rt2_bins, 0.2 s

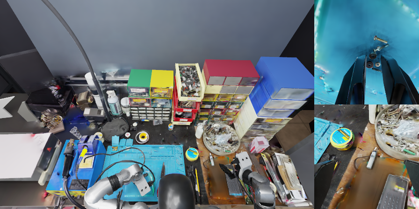R 228 -273 163, 73 35 -58, 38 -92 -7, 82. L 174 166 18, -2 1 -100, -57 82 1, 17. Camera -74 66 935, 65 0 -76, 1 -100 0

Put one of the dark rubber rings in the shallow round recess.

0 128 128 128 128 128 128 0 128 128 126 128 128 128 199
